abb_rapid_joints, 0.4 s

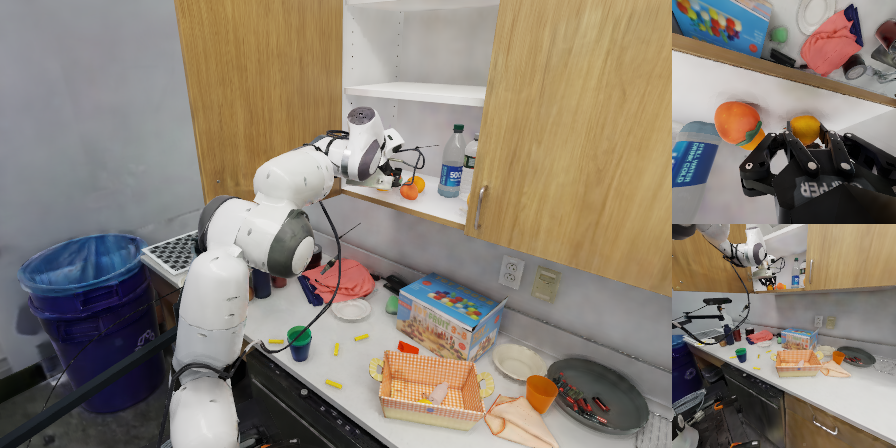R joints -8 13 40 -85 -5 139 -5, 691 364 537, 55 39 -73, -58 82 0, 47. Camera -51 -567 938, 47 78 -42, 86 -52 0
MoveAbsJ [-8.4,13.5,39.8,-84.9,-4.9,138.7,-5.4], vmax, fine, tool0;
g_MoveTo 47.2;

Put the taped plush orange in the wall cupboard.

MoveAbsJ [-8.6,12.8,39.8,-85.6,-4.7,138.5,-5.3], vmax, fine, tool0;
g_MoveTo 7.6;
